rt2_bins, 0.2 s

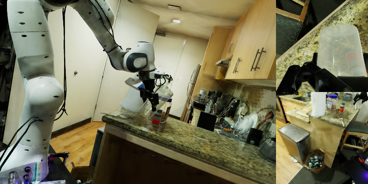R 517 -71 130, 40 -9 -91, 24 97 1, 82. Camera -211 -669 341, 71 69 -15, 70 -66 26

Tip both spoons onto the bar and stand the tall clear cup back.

0 146 115 126 126 116 126 131
